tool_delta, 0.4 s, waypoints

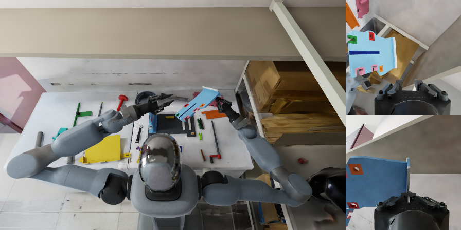R 229 799 687, -64 -37 67, 76 -25 60, 5. L -12 682 562, 88 3 47, -22 -85 47, 29. Camera 1177, -1 83 56, 100 1 0

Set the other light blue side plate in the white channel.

R573517491481546513495 L446499509506488548501
